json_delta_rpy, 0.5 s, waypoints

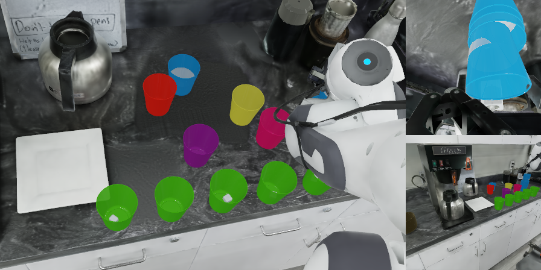R 644 -372 173, 42 -43 -80, 67 74 -4, 74. Camera 178 164 854, 49 -26 -83, -24 -96 15

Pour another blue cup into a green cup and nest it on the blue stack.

{"arm": {"position": {"x": -1.1, "y": 3.8, "z": -31.9}, "rotation": {"roll": 1.2, "pitch": -2.3, "yaw": -1.5}, "grip": 0.39}}
